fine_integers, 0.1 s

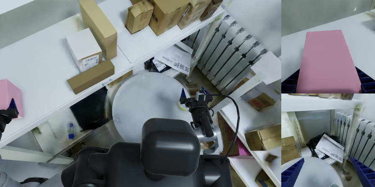R 440 -220 387, 95 14 -27, 15 -99 1, 103. L 220 608 651, 87 26 -41, 24 -96 -11, 85. Camera 6 57 1416, 35 1 -94, 6 -100 2
44028,-21968,38724,-24290,-1966,-18520,10340,22036,60784,65148,-24568,-2154,-15590,8501

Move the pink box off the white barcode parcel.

44028,-21968,38724,-24290,-1966,-18520,10340,21943,60773,64604,-24585,-2137,-15604,4668
